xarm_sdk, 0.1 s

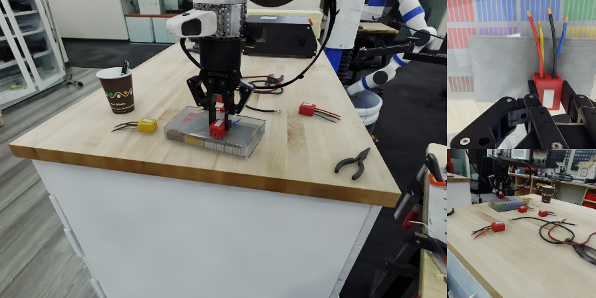R 557 244 63, -1 3 -100, -98 -20 0, 30. Camera 279 625 312, 48 -68 -56, -82 -58 0
arm.set_servo_cartesian([556.7, 244.0, 63.0, 179.9, 1.5, -78.7])
arm.set_gripper_position(293)

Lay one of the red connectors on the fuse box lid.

arm.set_servo_cartesian([561.6, 241.9, 68.6, 179.9, 0.2, -78.3])
arm.set_gripper_position(3)
